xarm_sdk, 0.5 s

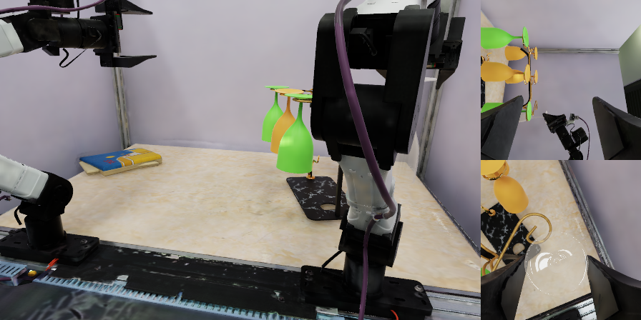R 223 -394 347, 81 -31 -50, -35 -94 2, 71. L 251 178 428, 91 -43 0, 0 0 100, 86. Camera -473 -203 403, 92 20 -33, 22 -98 0
right.set_servo_cartesian([223.3, -394.5, 347.0, 177.9, -59.8, -18.9])
right.set_gripper_position(690)
left.set_servo_cartesian([251.0, 178.2, 428.3, 90.2, 0.2, 64.8])
left.set_gripper_position(843)

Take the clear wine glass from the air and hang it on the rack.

right.set_servo_cartesian([222.2, -380.7, 334.3, 179.4, -58.4, -22.9])
right.set_gripper_position(588)
left.set_servo_cartesian([251.0, 178.2, 428.2, 90.2, 0.2, 64.8])
left.set_gripper_position(847)
